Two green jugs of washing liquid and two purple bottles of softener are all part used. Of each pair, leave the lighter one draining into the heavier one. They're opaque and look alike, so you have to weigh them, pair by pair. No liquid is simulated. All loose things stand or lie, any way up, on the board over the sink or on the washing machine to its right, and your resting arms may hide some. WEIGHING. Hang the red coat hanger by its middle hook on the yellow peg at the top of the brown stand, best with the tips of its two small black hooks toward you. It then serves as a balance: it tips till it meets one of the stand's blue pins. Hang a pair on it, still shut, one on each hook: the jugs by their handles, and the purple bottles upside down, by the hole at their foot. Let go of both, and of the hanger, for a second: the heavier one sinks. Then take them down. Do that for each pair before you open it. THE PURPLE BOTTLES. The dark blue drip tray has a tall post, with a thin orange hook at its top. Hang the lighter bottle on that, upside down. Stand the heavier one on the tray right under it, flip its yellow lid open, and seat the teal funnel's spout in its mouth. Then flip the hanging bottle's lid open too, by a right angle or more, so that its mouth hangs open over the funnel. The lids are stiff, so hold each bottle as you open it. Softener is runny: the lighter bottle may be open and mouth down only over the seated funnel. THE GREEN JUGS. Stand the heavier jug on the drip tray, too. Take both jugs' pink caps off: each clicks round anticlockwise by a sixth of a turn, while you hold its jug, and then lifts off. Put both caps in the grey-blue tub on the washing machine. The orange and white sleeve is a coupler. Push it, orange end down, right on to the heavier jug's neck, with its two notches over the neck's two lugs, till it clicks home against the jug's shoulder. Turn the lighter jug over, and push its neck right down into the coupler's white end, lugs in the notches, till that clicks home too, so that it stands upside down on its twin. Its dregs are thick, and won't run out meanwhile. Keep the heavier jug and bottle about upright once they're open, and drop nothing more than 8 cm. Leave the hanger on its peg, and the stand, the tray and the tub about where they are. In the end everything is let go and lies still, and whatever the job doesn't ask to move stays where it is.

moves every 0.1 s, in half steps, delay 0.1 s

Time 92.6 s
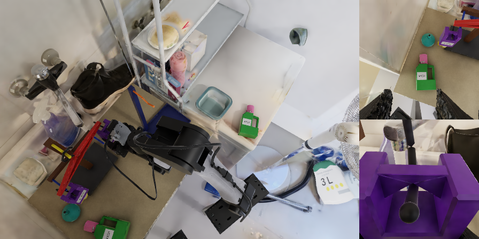C567 R439698315415526545546499589056 L451635221439578517527500596042

R501500503500502500460
R496504491498494499490
R491506479499484497490
R492504477499474497490
R494500478499462497490
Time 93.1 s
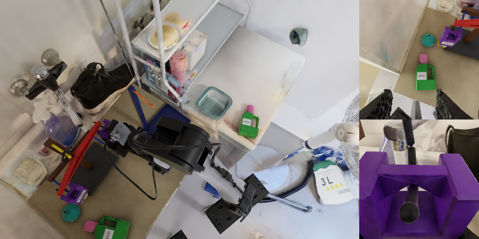C567 R439699314414527543544499590056 L451635221439578517527500596042

R495494479499454497490
R495488479499452497490
R498480487503458499490
R500470500504466502490
